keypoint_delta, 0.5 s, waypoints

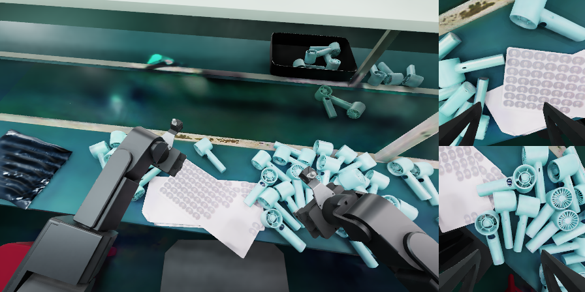R 221 501 115, -19 93 32, 80 -4 59, 71. L -153 543 257, 8 98 19, 88 2 -48, 74. Base. Camera 674, 0 87 50, 100 0 0

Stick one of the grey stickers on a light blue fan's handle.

R515523440508493523458489505 L557509478482502490509504480 B500500501
